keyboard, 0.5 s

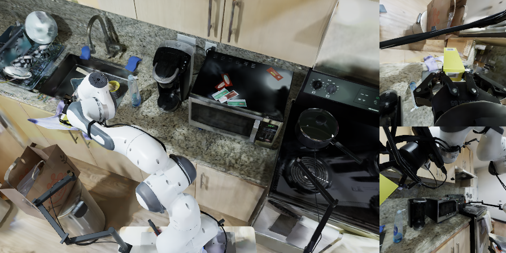R -509 1219 842, -52 83 20, -83 -55 14, 46. Camera 1617, 0 85 53, 100 0 0

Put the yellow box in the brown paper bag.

> a101 f27 s74 i4 q2 l7 x39
